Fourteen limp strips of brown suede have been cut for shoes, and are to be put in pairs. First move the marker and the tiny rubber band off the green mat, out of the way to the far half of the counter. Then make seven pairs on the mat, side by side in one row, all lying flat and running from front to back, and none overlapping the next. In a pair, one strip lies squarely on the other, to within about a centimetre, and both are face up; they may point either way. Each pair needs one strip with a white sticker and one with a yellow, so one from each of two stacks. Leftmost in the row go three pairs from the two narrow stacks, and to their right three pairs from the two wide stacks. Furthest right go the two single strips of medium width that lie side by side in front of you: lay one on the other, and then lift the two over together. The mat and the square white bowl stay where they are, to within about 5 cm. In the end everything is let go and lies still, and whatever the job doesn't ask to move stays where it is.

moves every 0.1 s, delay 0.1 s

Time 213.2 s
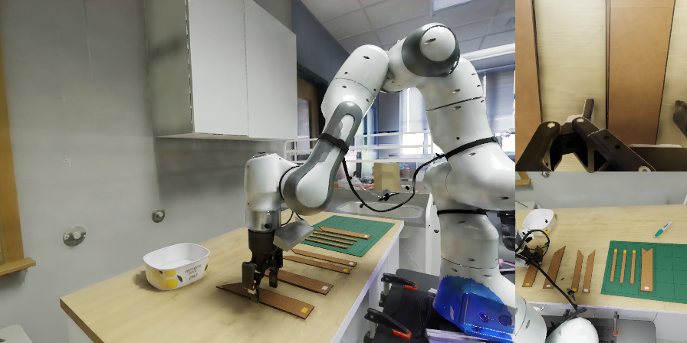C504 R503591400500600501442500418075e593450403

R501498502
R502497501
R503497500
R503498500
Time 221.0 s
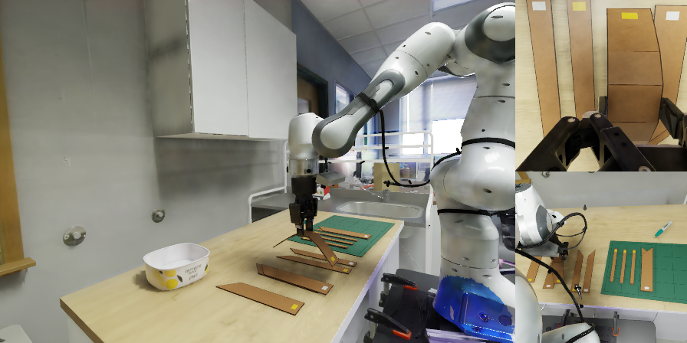C504 R536563435500600499440499420052e636441403

R528499542
R529499543
R529499543502500500490
R529500542
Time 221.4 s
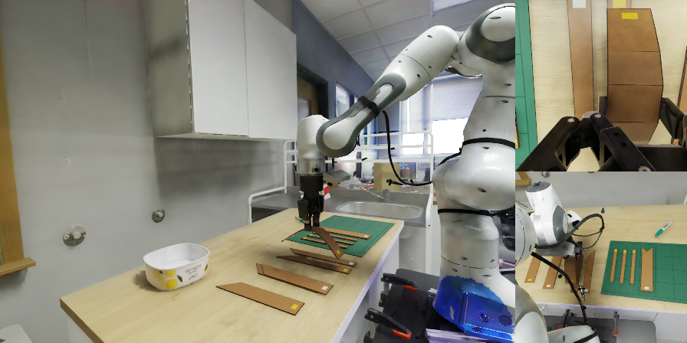C504 R544563447500600499439499421052e639442403

R529500542502501499490
R529500543
R528500542
R529500543
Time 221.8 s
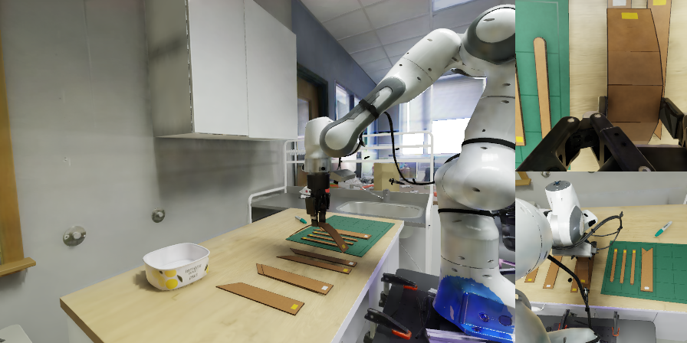C504 R552563459500600499438499422052e642442403

R529499544502500499490
R527498545
R527498547502501499490
R526498549
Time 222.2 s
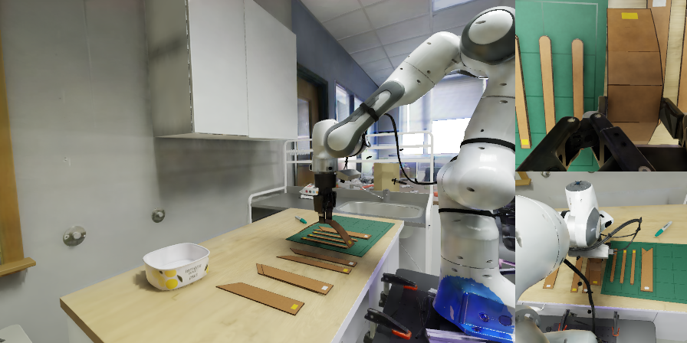C504 R561563469500600499437499423052e643442404

R525498549
R526500551
R526501552502500497490
R526503552502501497490
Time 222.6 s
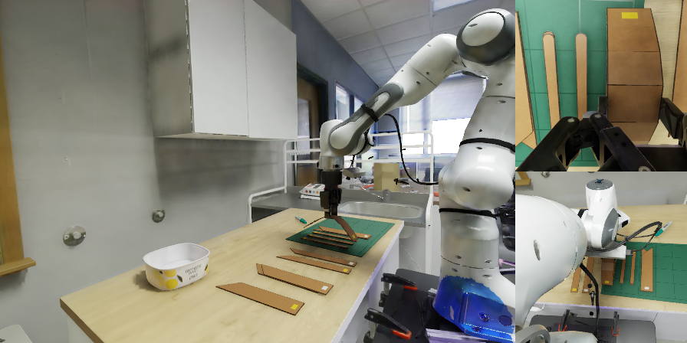C504 R569562480498600499436497423052e643442405

R527503553502501496490
R527504554502500496490
R526504554502500496490
R527504554502500496490
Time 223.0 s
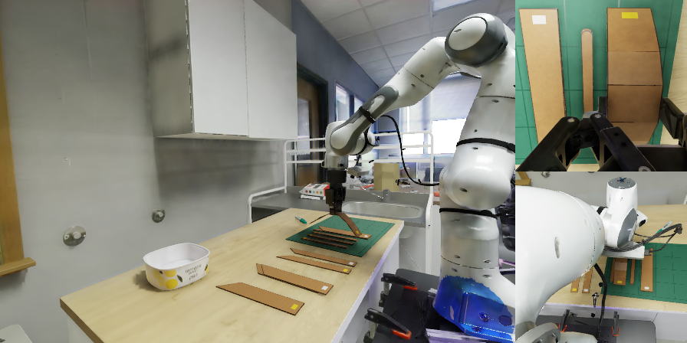C504 R577562492497600499435498424052e641442408

R527504554501500497490
R526504553501500497490
R526504554501500497490
R526504555501500497490
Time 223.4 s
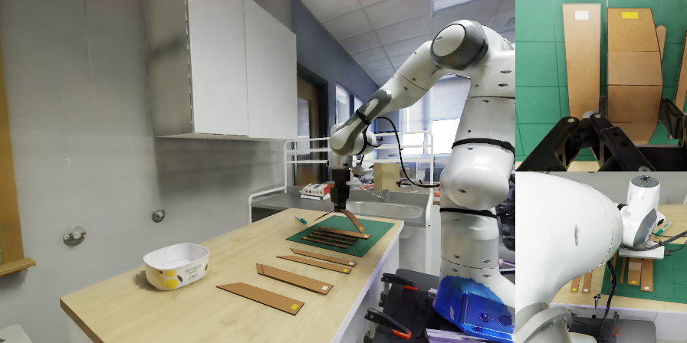C504 R585562504497600500435498424052e637442412

R526504554501500496490
R527504555501499496490
R528505555501499496490
R527505554500499496490
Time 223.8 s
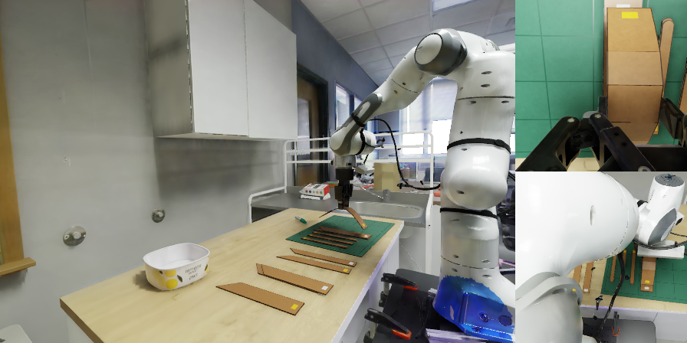C504 R593563516497600500435498424052e631442417

R526514550500500496490
R524522546500500495490
R517536535500500495490
R510544527500499495490
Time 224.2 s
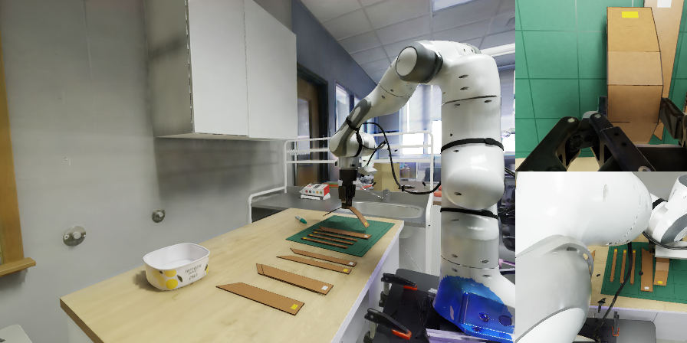C504 R600566526496600500435497424052e624444424

R505546520501499495490
R503536517501499495490
R502530515501499496490
R501525513501499497490
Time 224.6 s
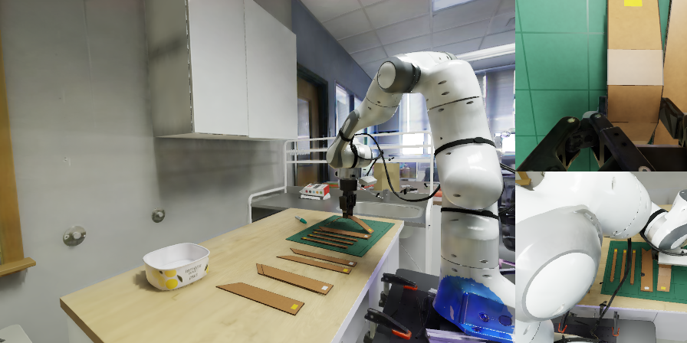C504 R602577529498600500435498424052e615448431

R501521513
R501516513
R501514512
R500513512
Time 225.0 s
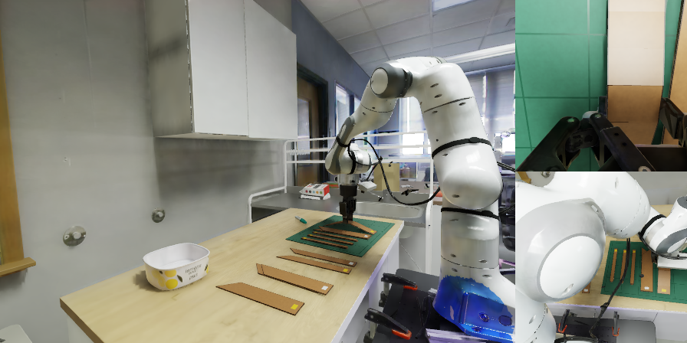C504 R602583529498600500435499424052e612450434

R500513512
R500513511
R500510511
R500511511
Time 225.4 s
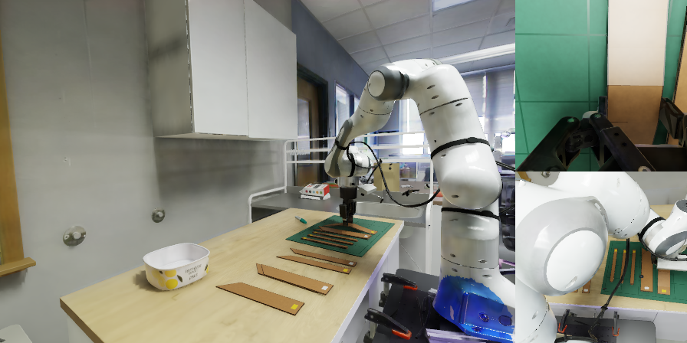C504 R602586529498600500435499424052e610451435

R500511511
R500510511
R500508511
R500505511
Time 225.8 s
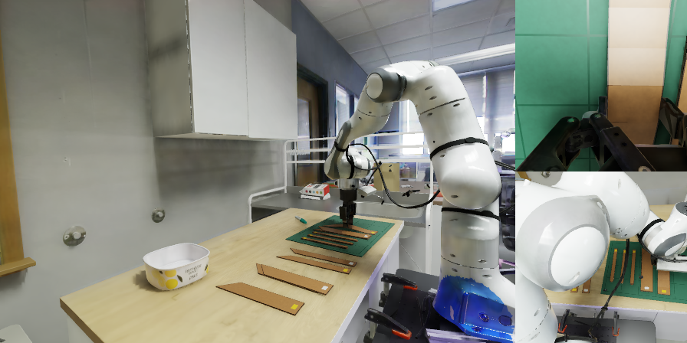C504 R602588529498600500435499424052e609452437

R500504511
R500503511
R500503510
R500503507
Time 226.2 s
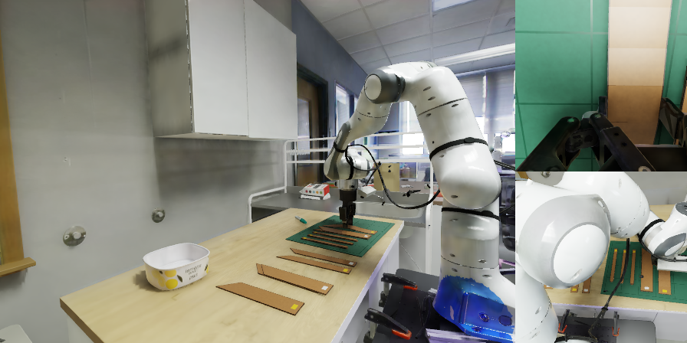C504 R602588531499600500435500424052e609452437

R500502504
hold
hold
hold
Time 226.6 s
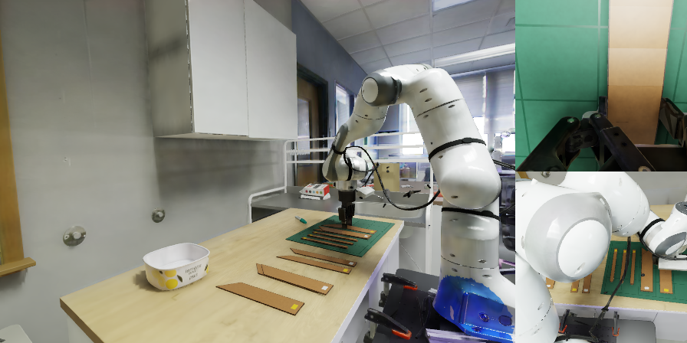C504 R602589532501600500435501424052e607453439

R500498499
R500498499
R500498499
R500498499
R500498498
R499498498
R499498498
R499498498500500500524
R499499498500500500523
R499499498500500500524
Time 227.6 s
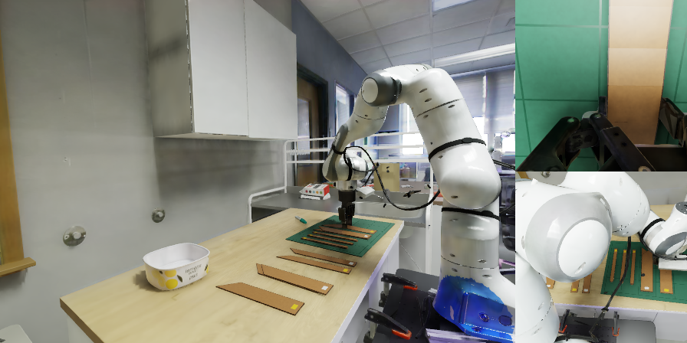C504 R602589532501600501435501424055e607453439

R500499498500500500517
R500499498500500500509
R500500498
R500500498
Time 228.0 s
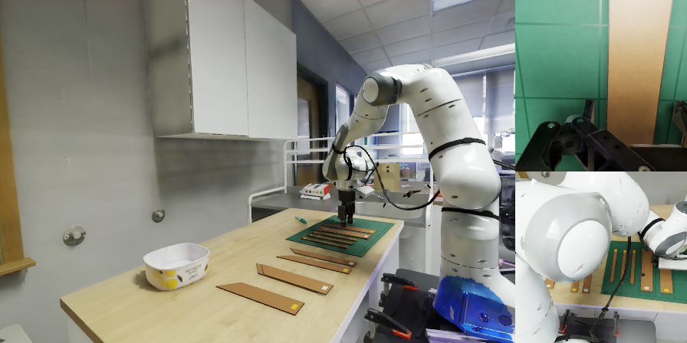C504 R602589533500600501435501424075e607453439

R501501497
R501501497
R500501498
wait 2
R500486499
R499473499
R494464490
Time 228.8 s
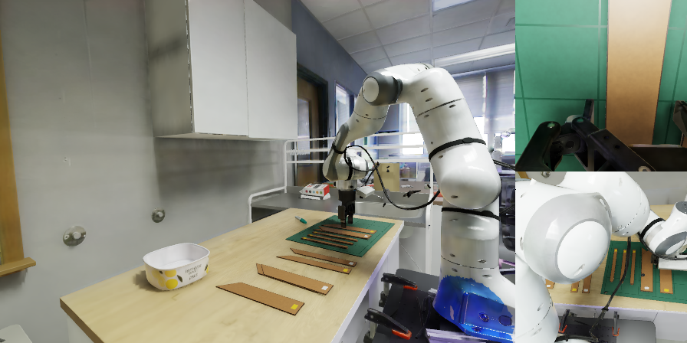C504 R602588533500600501436501423075e608453438

R488460481
R481467469
R477477461
R475487456
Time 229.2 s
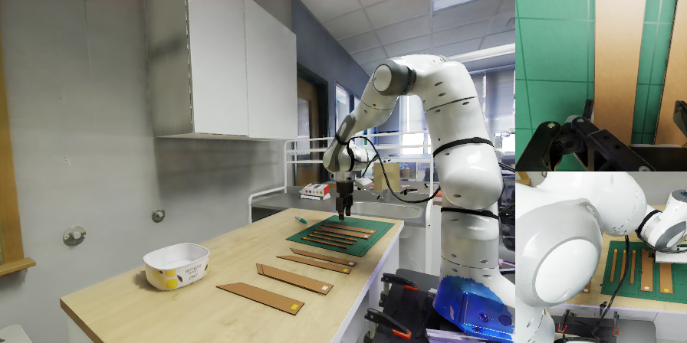C504 R598578529501600502437502423075e614448431

R474494454
R475497456
R475498457
R474498459
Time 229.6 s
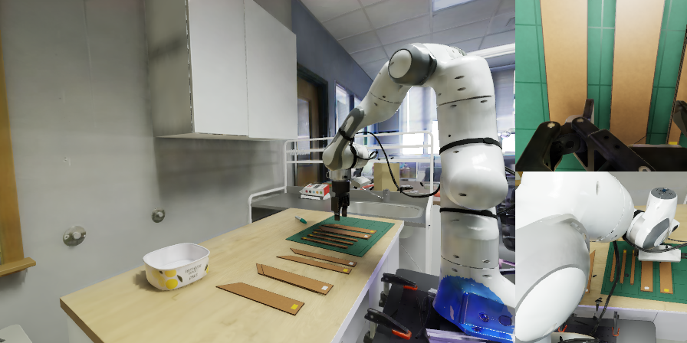C504 R589576516501600500437501423075e620445424

R474498461
R473498461501501500500
R473498461
R473498463
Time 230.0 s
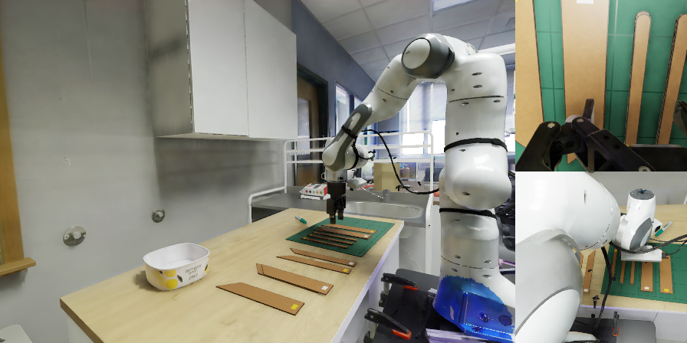C504 R581576504501600500437500422075e625443419

R473499463
R473499463
R474499464501501501500
R474499463
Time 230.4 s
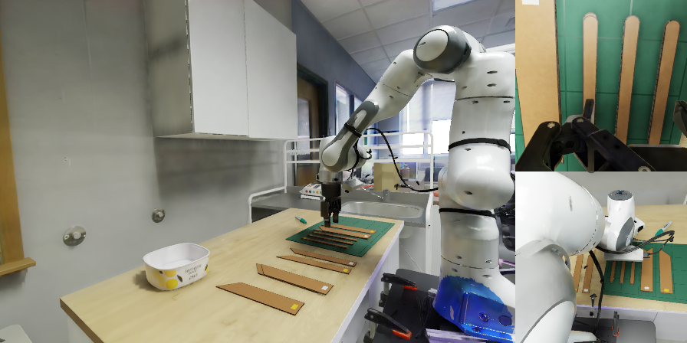C504 R572576492501600500438500422075e628442415

R474499463
R474499464
R474499464
R473500464
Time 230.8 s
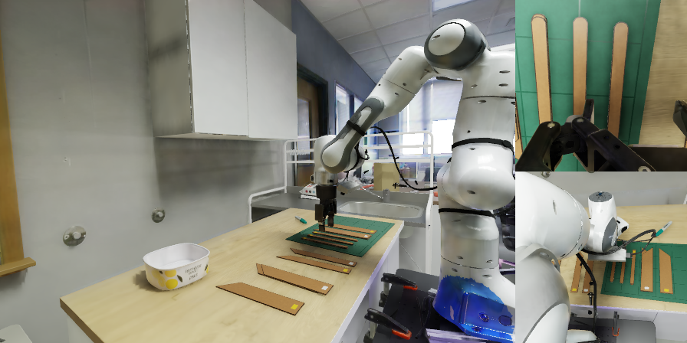C504 R563576480500600500438500421075e630442412

R474500465501501499500
R473500465
R473501464
R473501465
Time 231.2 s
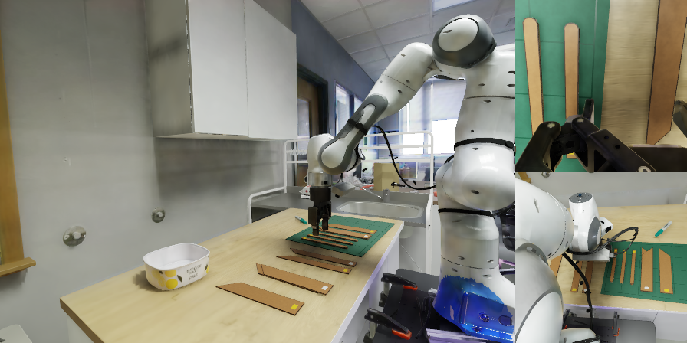C504 R555575469500600501439500421075e631441410

R473501464
R472501464
R472501464499502500500
R470501463
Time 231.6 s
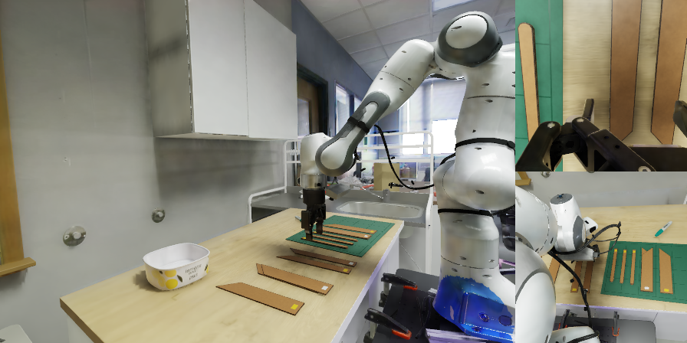C504 R547575458501600502440502420075e629441408

R469502462
R469502463
R467502463
R466503464
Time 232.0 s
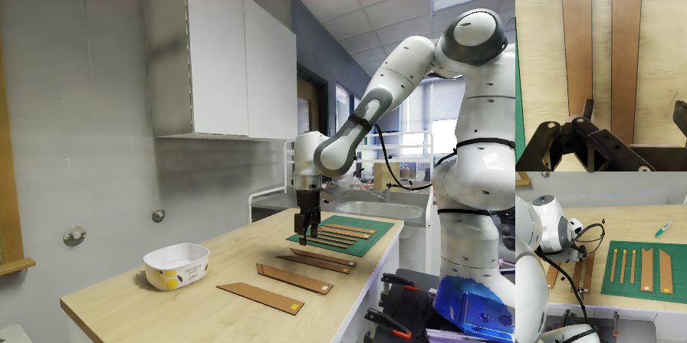C504 R540575446500600501440501420075e628441407

R465504465
R463508465499503499500
R462511465499503499500
R464513468499503498500
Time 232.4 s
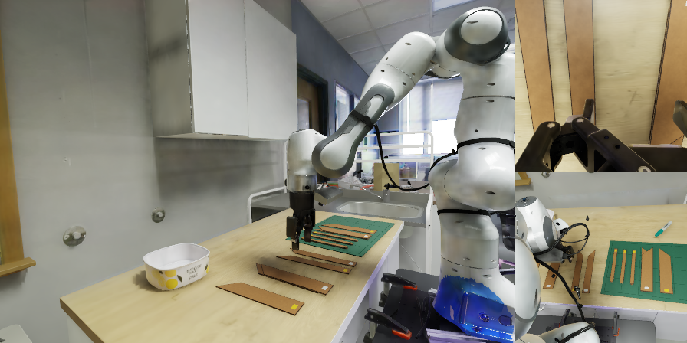C504 R532574434499600502441501420075e626441406

R467519472499503498500
R470524476498503498500
R477522485498503498500
R481525491498503498500
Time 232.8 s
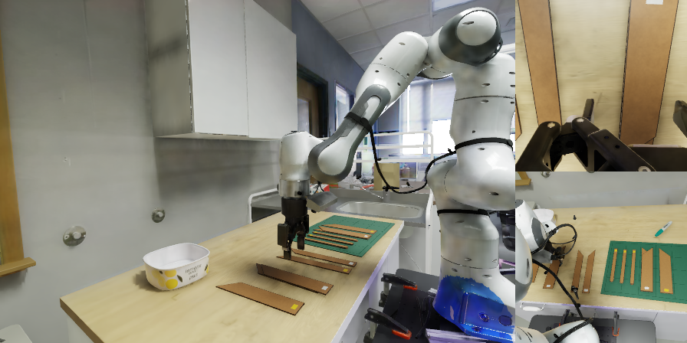C504 R525577425499600502441501419075e619442405

R484526495499503498500
R486523496499503498500
R488523496499503498500
R489522497499503499500
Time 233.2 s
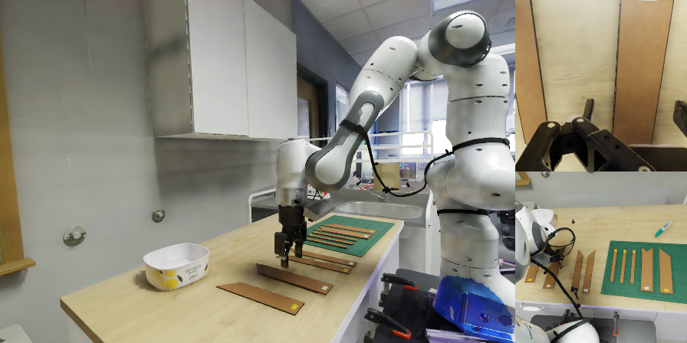C504 R523582424499600502441501420075e614443406

R489520498499503499500
R490517499499503499500
R491517499499503498500
R491517499499503498500
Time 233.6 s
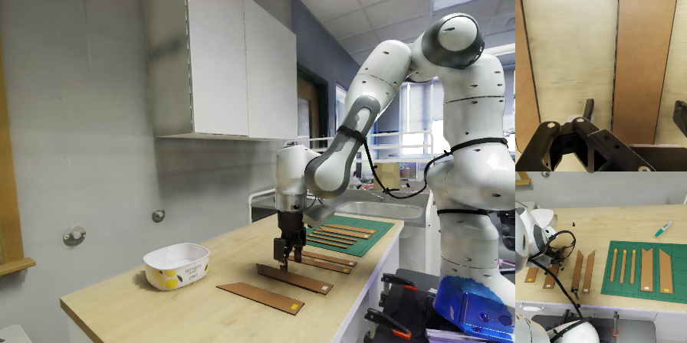C504 R523585423499600502441501420075e610443406

R491516499499503499500
R491516499499503499500
R491515499499503499500
R492513499498503498500
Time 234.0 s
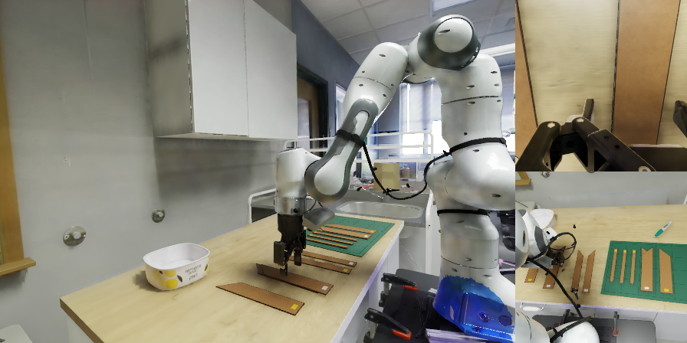C504 R523588423499600502440501420075e609444407

R492511499498503498500
R492509499499503499500
R492509499
R492508499
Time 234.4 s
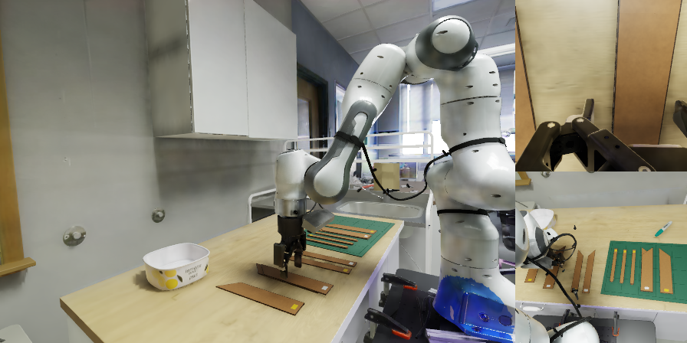C504 R523589423499600502440501420075e607444407

R493508499
R494506499
R496504499
R498501500
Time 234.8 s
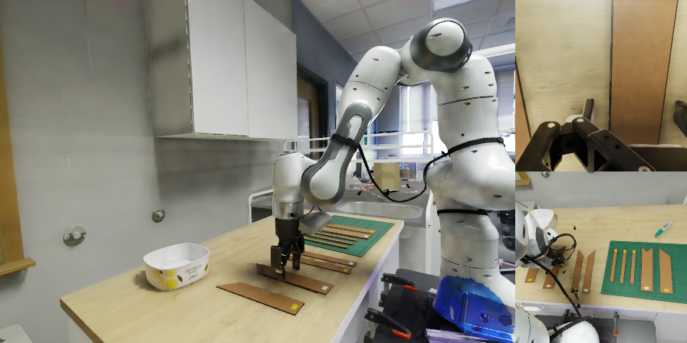C504 R521591423500600501439501421075e605445407

hold
R501498500
R502498500
R502498500
R502498500
R502498500
R502498500
R502498500
R502498500
R501498499
R501499499
R501499499
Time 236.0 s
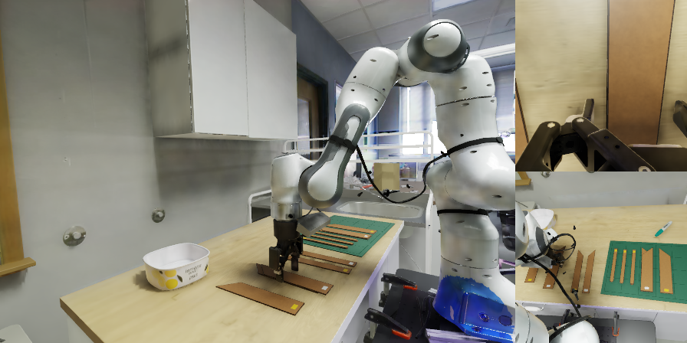C504 R520591423500600501438501421075e603446407

R502500499
R502500499
R502500499
R502500499
R502500499
R502500499
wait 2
R500500500500500500460
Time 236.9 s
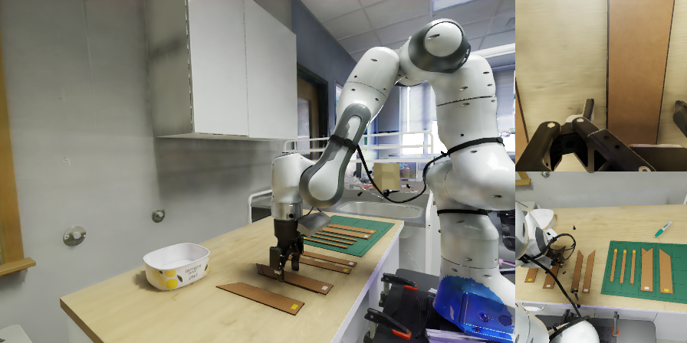C504 R520591423500600501438501421075e604445407

R500500500500500500460
R500500500500500500460
R500500500500500500460
R500500500500500500460
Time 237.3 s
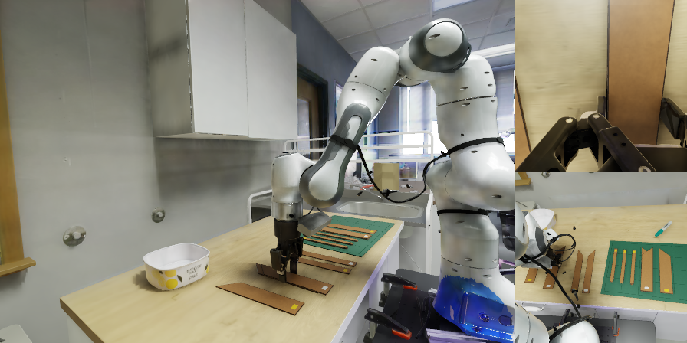C504 R520591423500600501438501421053e604445407

R500500500500500500460
R500500500500500500460
R500500500500500500460
hold
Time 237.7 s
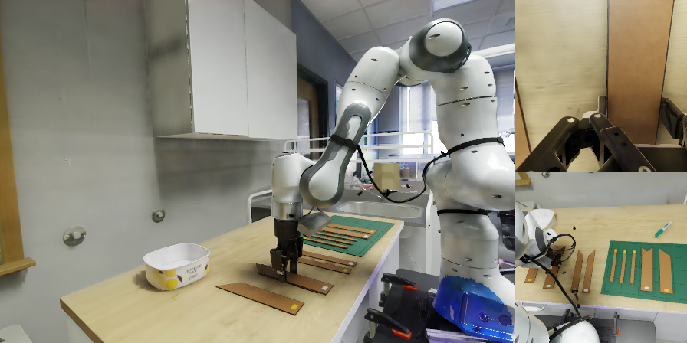C504 R520591423500600501438501421052e604445407

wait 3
R500487500
R500474500
R501454500
R503438501
R510438506
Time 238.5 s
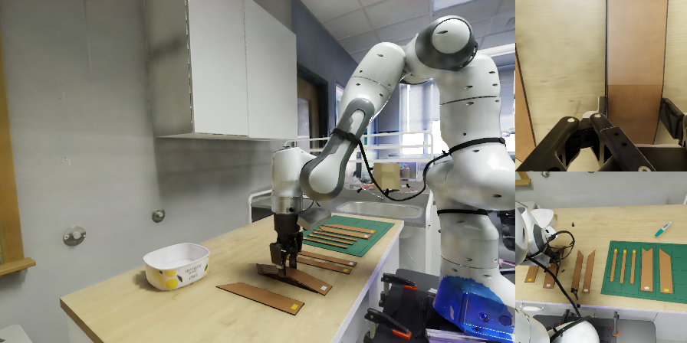C504 R520585423499600501438500421052e609444406

R516444512
R527459521
R535472529
R539482532
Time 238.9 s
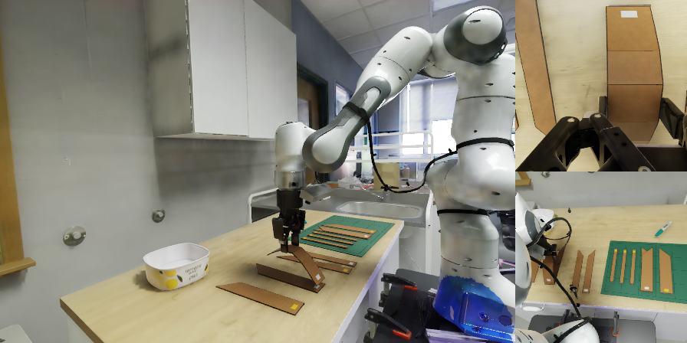C504 R523569424499600500437499422052e623441405

R532489526501497498490
R528490522501497498490
R524491518501497498490
R522491518501497498490
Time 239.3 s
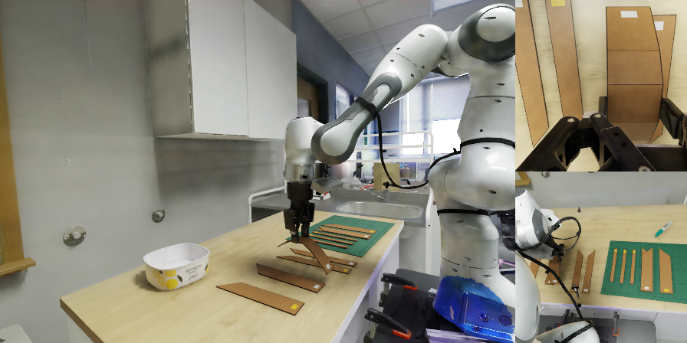C504 R531566430499600500437499423052e632441404

R520491518501497498490
R518492517501497499490
R516493516501497499490
R515494515501497498490
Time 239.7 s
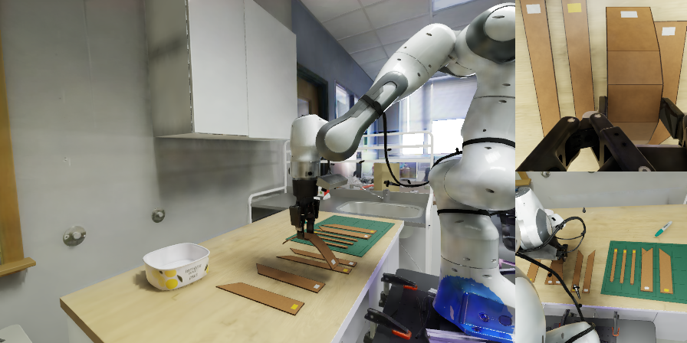C504 R536564433499600500437499422052e636441403

R514494514501498498490
R513494514501498498490
R512494514501498498490
R510495513501497498490
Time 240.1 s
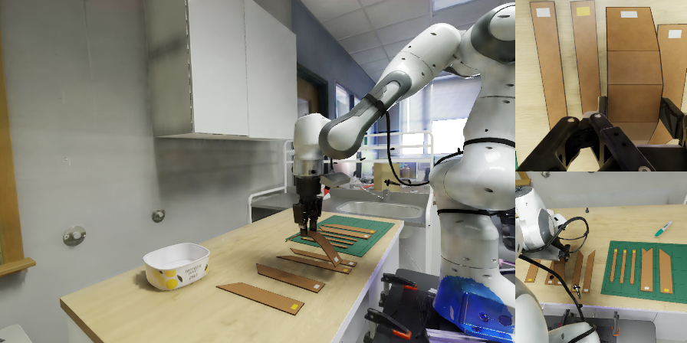C504 R538563434499600500437499423052e639441403

R508496511501497498490
R507497510501497498490
R506498509501497498490
R506498510501498498490
